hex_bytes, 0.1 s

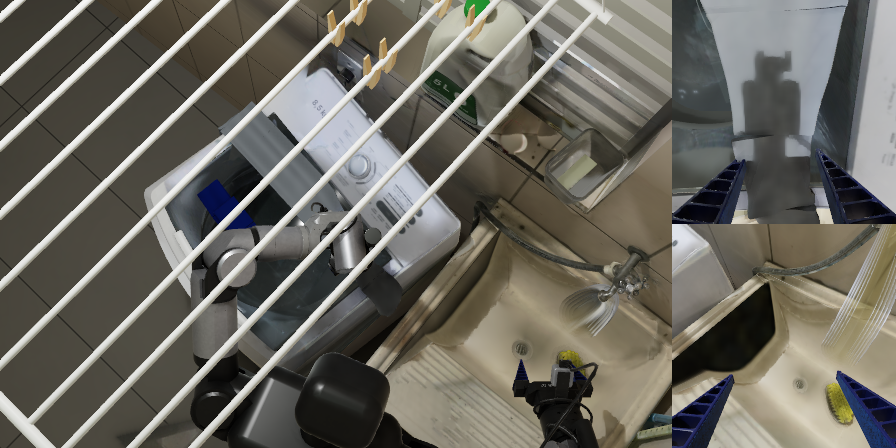R 469 1895 156, -2 60 80, 100 3 0, 103. L 50 1965 413, 6 99 12, 80 -12 59, 67. Camera 2201, 0 97 24, 100 0 0

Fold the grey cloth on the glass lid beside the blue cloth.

8008008008008008000008027FE7F9800800800BFA
